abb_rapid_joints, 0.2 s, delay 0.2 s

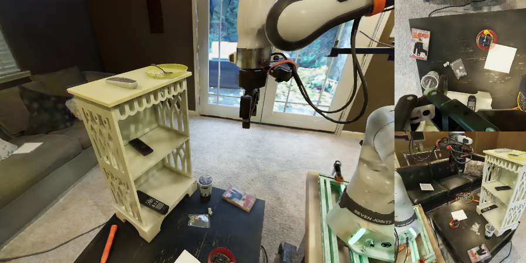R joints 1 -33 1 -143 0 108 2, 359 10 670, -6 0 -100, -1 100 0, 84. Camera 263 556 964, 39 -76 -52, -90 -44 -3
MoveAbsJ [0.7,-33.3,1.0,-143.5,-0.4,107.7,1.9], vmax, fine, tool0;
g_MoveTo 84.1;

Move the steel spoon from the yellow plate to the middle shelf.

MoveAbsJ [-0.6,-32.2,1.0,-137.2,-0.8,109.4,5.2], vmax, fine, tool0;
g_MoveTo 84.8;
